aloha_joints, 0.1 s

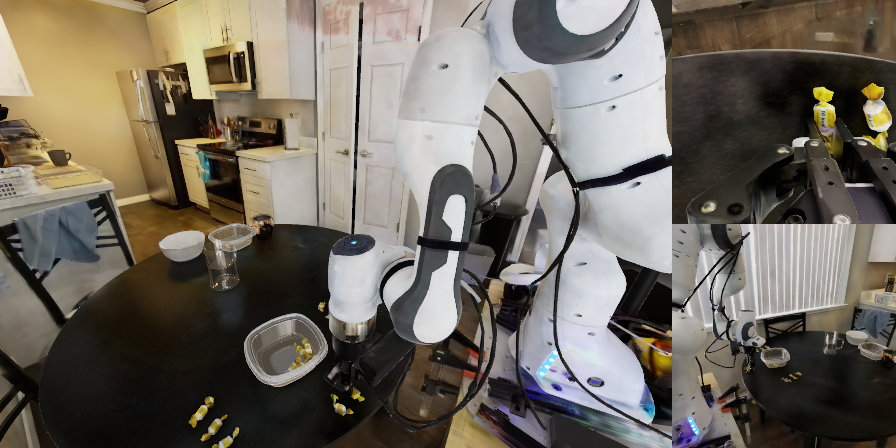R joints 32 25 3 -149 -9 173 57, 331 252 25, 0 0 -100, 21 98 0, 13. Camera 139 592 578, 51 -76 -41, -83 -56 0
[0.551, 0.435, 0.061, -2.598, -0.156, 3.027, 0.987, 0.15]

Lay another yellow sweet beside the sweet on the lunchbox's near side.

[0.553, 0.444, 0.056, -2.599, -0.161, 3.036, 0.984, 0.00]
